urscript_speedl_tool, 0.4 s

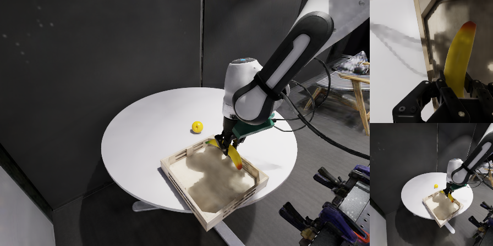R 158 500 515, 0 100 -3, -92 -1 -40, 32. Camera 588, -2 57 82, 100 4 0

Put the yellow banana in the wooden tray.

speedl(in_tool([0.019, 0.048, 0.065, 0.00, 0.00, -0.01]), a=5)
rq_move(255)
